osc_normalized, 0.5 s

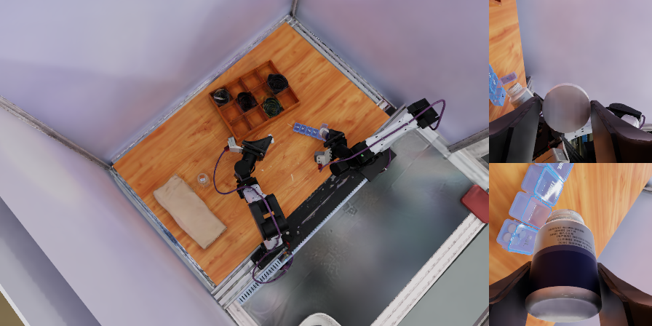R 166 -206 84, 82 -8 -57, 56 -16 82, 49. L 325 33 182, 39 -92 -1, 2 0 100, 38. Camera 90 399 1467, 17 -17 -97, -68 -73 1

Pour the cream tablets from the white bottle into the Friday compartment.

[0.043, -0.010, 0.021, 0.011, 0.312, 0.001, 0.19, 0.000, 0.000, 0.000, 0.000, 0.000, 0.000, 0.42]
